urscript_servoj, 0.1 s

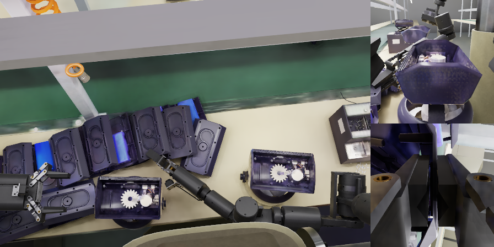R joints -74 86 9 -89 -53 37 -21, 359 107 87, 68 69 -23, 9 23 97, 5. L joints -86 -29 137 -74 22 -93 -38, 246 330 227, -12 -99 8, -99 12 -1, 76. Camera 60 37 1232, 32 -3 -95, -10 -99 0
servoj([-1.2835, 1.5088, 0.1486, -1.5486, -0.9279, 0.6383, -0.3609]) # right
rq_move(239) # right
servoj([-1.5083, -0.4985, 2.3825, -1.2970, 0.3846, -1.6150, -0.6656]) # left
rq_move(6) # left

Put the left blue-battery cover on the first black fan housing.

servoj([-1.2404, 1.4694, 0.1268, -1.6466, -0.8374, 0.6896, -0.4413]) # right
rq_move(255) # right
rq_move(0) # left
